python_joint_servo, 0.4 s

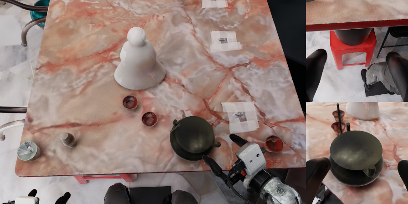R joints 37 -44 -30 -43 45 31 34, 214 -186 460, 76 51 -41, 57 -82 3, 75. L joints 58 25 29 -29 -25 16 -32, 125 279 335, 75 -10 -65, -13 -99 0, 76. Camera 76 -11 1059, 41 -1 -91, -3 -100 0
right.servo_j([0.650, -0.767, -0.516, -0.748, 0.792, 0.534, 0.596])
right.gripper.move(0.075)
left.servo_j([1.017, 0.435, 0.504, -0.501, -0.431, 0.281, -0.558])
left.gripper.move(0.076)

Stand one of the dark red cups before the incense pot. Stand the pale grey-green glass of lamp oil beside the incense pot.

right.servo_j([0.517, -0.850, -0.489, -0.766, 0.886, 0.643, 0.529])
left.servo_j([1.028, 0.515, 0.601, -0.500, -0.494, 0.315, -0.616])
